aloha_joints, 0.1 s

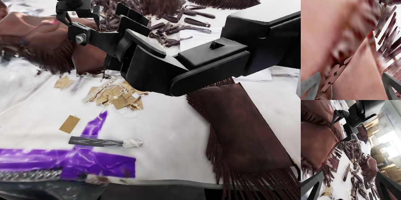R joints -81 9 102 -118 -1 -39 76, 512 118 173, 85 51 -14, 38 -41 83, 85. L joints 101 -35 -112 68 109 39 -66, 716 300 90, 21 8 -98, 15 -99 -5, 99. Torso joints 160. Base. Camera 218 23 337, 52 1 -86, 2 -100 0
[1.756, -0.607, -1.949, 1.191, 1.907, 0.676, -1.148, 0.99, -1.411, 0.162, 1.789, -2.058, -0.017, -0.674, 1.325, 0.85, 0.160, 0.000, 0.000, 0.000]

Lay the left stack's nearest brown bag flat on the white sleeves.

[1.756, -0.607, -1.949, 1.191, 1.907, 0.676, -1.148, 1.00, -1.394, 0.117, 1.798, -2.028, -0.020, -0.667, 1.293, 0.85, 0.160, 0.000, 0.000, 0.000]
